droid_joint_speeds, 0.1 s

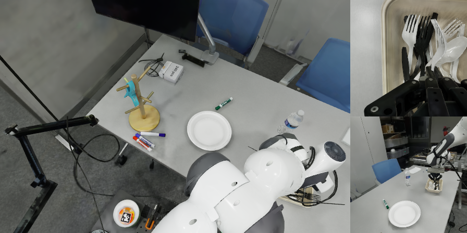R joints -15 41 -16 -99 14 137 39, 577 -322 68, -3 1 -100, 97 24 -2, 5. Camera 120 -36 1068, 43 26 -87, 51 -86 0

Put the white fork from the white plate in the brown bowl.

[0.00, 0.02, 0.00, -0.01, 0.00, 0.03, -0.01, 0.99]
